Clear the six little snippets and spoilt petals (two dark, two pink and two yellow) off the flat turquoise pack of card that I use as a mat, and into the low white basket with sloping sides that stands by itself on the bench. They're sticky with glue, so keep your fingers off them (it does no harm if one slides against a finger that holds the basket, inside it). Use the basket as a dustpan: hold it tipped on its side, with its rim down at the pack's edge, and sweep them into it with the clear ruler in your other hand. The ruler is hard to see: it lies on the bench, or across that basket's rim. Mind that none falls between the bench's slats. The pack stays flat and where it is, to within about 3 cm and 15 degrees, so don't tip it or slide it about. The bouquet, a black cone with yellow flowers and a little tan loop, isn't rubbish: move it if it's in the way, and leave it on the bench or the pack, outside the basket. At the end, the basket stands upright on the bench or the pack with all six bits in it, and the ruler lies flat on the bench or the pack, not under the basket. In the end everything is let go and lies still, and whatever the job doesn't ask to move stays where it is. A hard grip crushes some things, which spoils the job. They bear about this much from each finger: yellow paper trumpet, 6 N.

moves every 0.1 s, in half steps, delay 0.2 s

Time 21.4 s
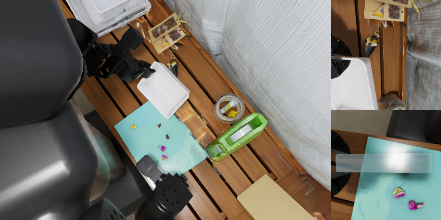C576 R504770248503600499566499575030e506655186 L487749345564575516544481412003e377664364

R498512492498486499490 L537512472519502474498e512538434
R502512494498494499490 L532516473521502475498e518536433
R499514497 L519522479516500482498
R501514498498500499490 L513524480513502484498
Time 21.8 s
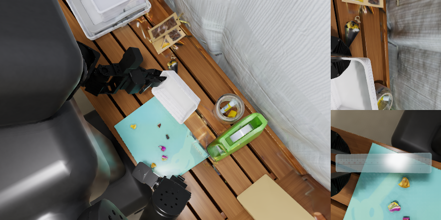C576 R503772246504600498555499584030e507654186 L497749340579555527539488409003e380672351

R499516497 L510520488509500487498
R498516499 L504524491507500493498
R499512497 L501520491506500494498
R497508498498500499490 L502514494
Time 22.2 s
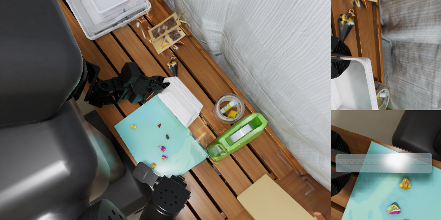C576 R504774246505600498555499584030e507655187 L499754337583546530538492408003e384676344

R497504498e489506498 L501506496
R495504497
R498504496 L504496498
L504496498
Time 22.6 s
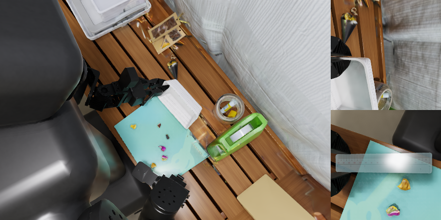C576 R504775246506600498554499584030e506657188 L499756336584545531538493408003e386677341

L504496498
hold
hold
hold
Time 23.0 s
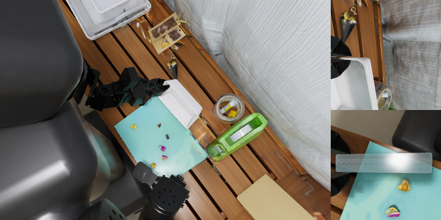C576 R503776246505600497555499584030e506657188 L499756336584544531538493408003e386678341

L502500501501502498498
L503502502
L501506503
L502506501500502500498
L500508500
L499510502
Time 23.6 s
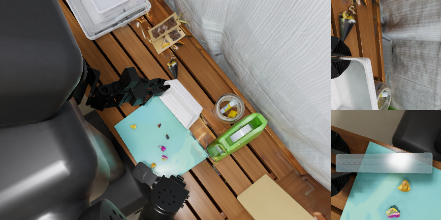C576 R503776246505600497555499584030e506657188 L500756336585543530537493407003e387678341

L500508500
L498508499
L497508501
L497506501
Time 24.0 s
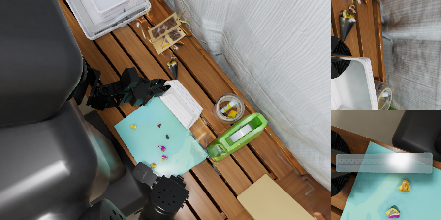C576 R503776246505600497555499584030e506657188 L500757336585543530536493407003e387678340

L496506499
L496506499
L496506499
L496506499
L497506501
L497504501
L496504499
L496504499
L496504499
L496504499
L497504501
L497504501
R505498510500496500490 L497504501
R509498523500494500490 L497504501
R517500540501490498490 L497504501
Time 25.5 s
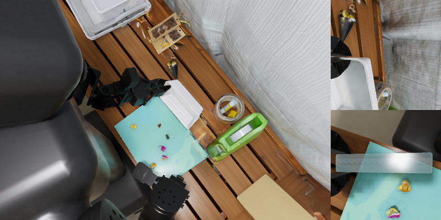C576 R504776246505600497554500584030e506657188 L500758336585543530536493407003e388678340

R517500547500488500490 L497504501
R521500559500486500490 L497504501
R526500567501488498490 L497504501
R525500576501492498490 L497504501
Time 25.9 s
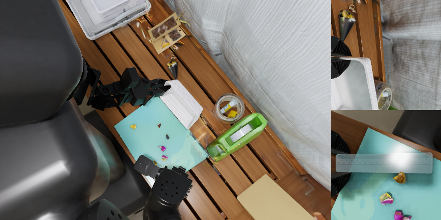C576 R506775254505600497548500588030e508659193 L500758336585543530536493407003e388678340

R524500580500494500490 L497504501
R524498585501500498490 L497504501
R527498582501508498490 L497504501
R523500575502518497490 L497504501
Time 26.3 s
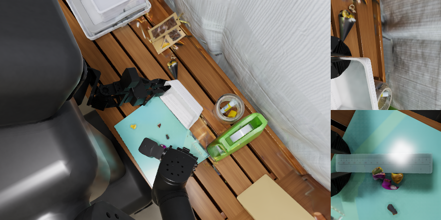C576 R510775269505600498544499590030e510663203 L500758336585543530536493407003e388678340

R525498569503524495490 L497504501
R516500553503530499490 L497504501
R510500543503536499490 L497504501
R509502530500538500490e465526535 L497504501
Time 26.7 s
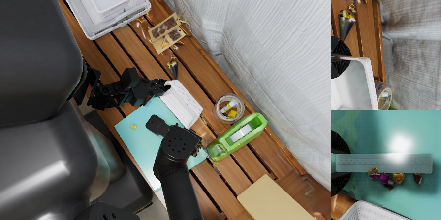C576 R514775284507600499555497583030e508668214 L500758336585543530536493407003e388678340

R501502527500538500490 L497504501
R502502518500538500490 L497504501
R500502514502536501490 L497504501
R506498516503530499490 L497504498
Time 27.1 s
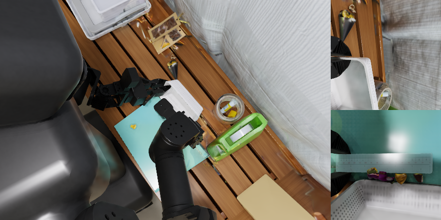C576 R516775290507600497575497566030e503673222 L500758336585543530536493407003e388678340

R511496517504526498490 L498502496
R506498509503514499490 L498502496
R508498505 L498502496
L498502496
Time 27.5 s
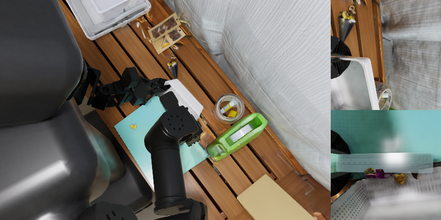C576 R515775292505600497587497550030e498675225 L500758337585543530536493407003e388678340

L498502496
L498502496
L498502496
L498502496
L498502496
L498502496
L498502496
L498502496
L498502496
L498502496
R500498500 L498502496
R500496500 L498502496
R502494501501502498490 L498502496
R501494503 L498502496
R502496504502504497490 L498502496
R504498505503508495490 L498502496
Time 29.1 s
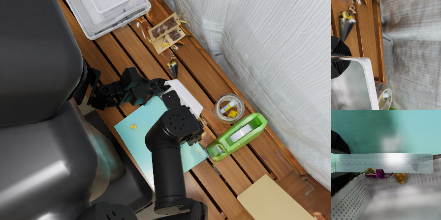C576 R517775292506600497588496548030e498675226 L500758337585543530536493407003e388678340

R501498506503510495490 L498502496
R501498506502510497490 L498502496
R501496503501506498490 L498502496
R500494500 L498502496
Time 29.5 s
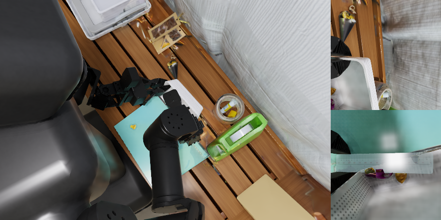C576 R518774293509600499590492543030e497676226 L500758337585543530536493407003e388678340

R497494498500502500490 L498502496
R493496493498500503490 L498502496
R480498482497498505490 L498502496
R475498476497496505490 L498502496
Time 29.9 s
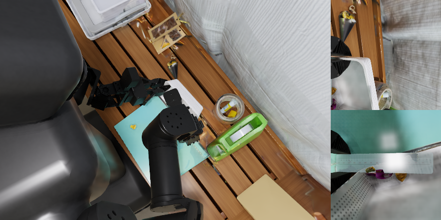C576 R517773293509600498591492541030e496676226 L500758337585543530536493407003e388678340

R465500473494494506490 L498502496
R462502470494492506490 L498502496
R469500478497494505490 L498502496
R477500480498496503490 L498502496
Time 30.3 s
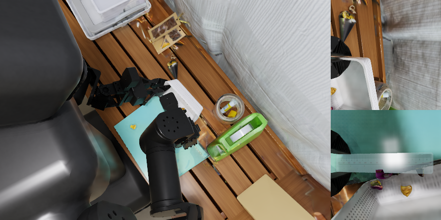C576 R513773288506600495590497544030e497676223 L500758337585543530536493407003e388678340

R487500491 L498502496
R491502496
R496500499 L498502496
R496500499
